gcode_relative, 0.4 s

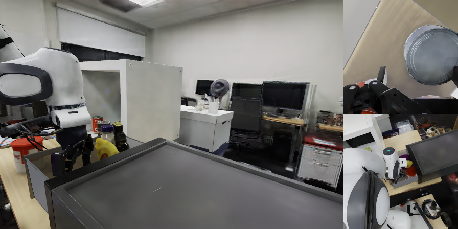R 346 -135 62, 6 -2 -100, 84 54 3, 88. Camera 136 -599 350, 81 55 -21, 57 -82 4

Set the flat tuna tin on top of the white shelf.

G91 G1 X15.9 Y0.5 Z-0.8 A-5.7 B-5.1 C-10.4 S87.8
